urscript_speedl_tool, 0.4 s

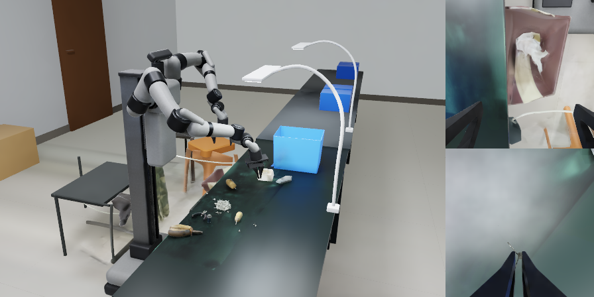R 170 748 1672, 19 98 1, 97 -19 12, 6. L 0 687 1976, -1 100 0, -94 -1 34, 89. Camera 833, 0 34 94, 100 0 0

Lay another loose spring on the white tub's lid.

speedl(in_tool([0.124, 0.069, 0.012, -0.03, 0.02, -0.10]), a=5) # right
rq_move(255) # right
speedl(in_tool([0.000, 0.000, 0.000, 0.00, 0.00, 0.00]), a=5) # left
rq_move(2) # left
